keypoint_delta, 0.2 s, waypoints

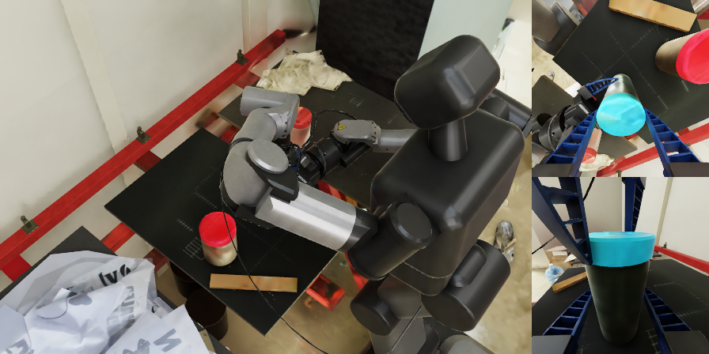R 10 1215 838, -76 10 -64, -65 0 76, 79. L 12 1127 840, 0 100 0, -98 0 -21, 81. Camera 1295, 0 80 60, 100 0 0

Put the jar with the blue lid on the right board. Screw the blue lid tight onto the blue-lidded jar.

R500500500474500531526500469 L500500500534500508466500493
